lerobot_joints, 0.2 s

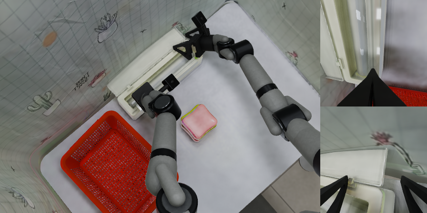R joints -26 8 15 -50 10 29 -40, 654 -255 64, 73 46 -51, 23 -87 -44, 90. L joints -68 -6 -89 -45 23 38 -36, 555 -8 100, 25 -1 -97, -97 -2 -25, 0. Camera 308 138 1245, 17 -14 -97, -64 -77 0
{"right_j1.pos": -26.5, "right_j2.pos": 8.1, "right_j3.pos": 14.7, "right_j4.pos": -49.7, "right_j5.pos": 9.7, "right_j6.pos": 28.7, "right_j7.pos": -40.2, "right_grip.pos": 100, "left_j1.pos": -68.4, "left_j2.pos": -5.7, "left_j3.pos": -89.3, "left_j4.pos": -44.6, "left_j5.pos": 23.3, "left_j6.pos": 37.9, "left_j7.pos": -36.4, "left_grip.pos": 0}

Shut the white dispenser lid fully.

{"right_j1.pos": -26.5, "right_j2.pos": 8.1, "right_j3.pos": 14.7, "right_j4.pos": -49.7, "right_j5.pos": 9.7, "right_j6.pos": 28.7, "right_j7.pos": -40.2, "right_grip.pos": 100, "left_j1.pos": -68.4, "left_j2.pos": -5.7, "left_j3.pos": -89.3, "left_j4.pos": -44.6, "left_j5.pos": 23.3, "left_j6.pos": 37.9, "left_j7.pos": -36.4, "left_grip.pos": 0}
